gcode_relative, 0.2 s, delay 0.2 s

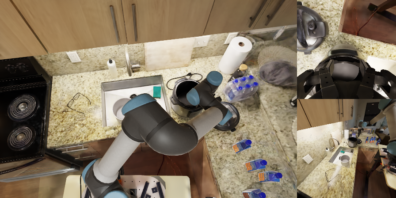R 546 -458 437, 0 0 -100, -37 93 -1, 53. Camera 39 -131 1501, 45 0 -89, -1 -100 0

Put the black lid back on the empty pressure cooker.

G91 G1 X2.5 Y-46.6 Z-29.8 A0.0 B0.0 C1.6 S52.8
